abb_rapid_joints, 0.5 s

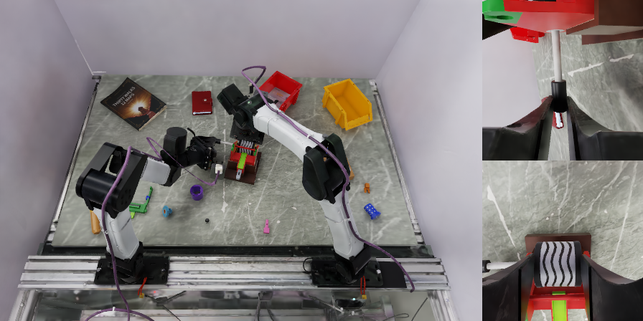R joints 40 129 116 -58 25 50, 410 -24 92, 50 -14 -85, -25 -97 1, 53. L joints -20 104 39 38 31 92, 406 92 67, 54 -75 -38, -41 17 -90, 16. Camera -200 28 953, 52 -3 -85, 0 -100 3
T_ROB_R: MoveAbsJ [40.1,129.2,116.2,-58.1,25.4,49.9], vmax, fine, tool0;
T_ROB_R: g_MoveTo 52.8;
T_ROB_L: MoveAbsJ [-20.2,104.4,39.2,37.8,30.9,92.2], vmax, fine, tool0;
T_ROB_L: g_MoveTo 15.8;

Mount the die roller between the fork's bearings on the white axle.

T_ROB_R: g_MoveTo 11.8;
T_ROB_L: MoveAbsJ [-24.6,107.1,40.0,41.7,30.8,90.2], vmax, fine, tool0;
T_ROB_L: g_MoveTo 0.0;
